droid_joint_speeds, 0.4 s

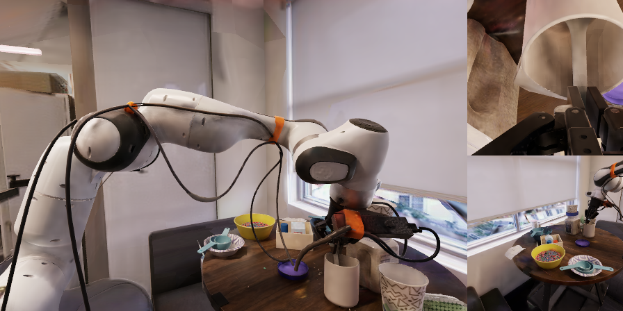R joints -7 20 -16 -89 30 108 -90, 662 -147 120, 19 36 -91, -86 51 2, 9. Camera 172 -554 407, 43 90 -7, 90 -44 -2

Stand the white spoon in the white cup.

[0.02, -0.01, -0.01, -0.02, -0.02, 0.03, 0.02, 0.74]
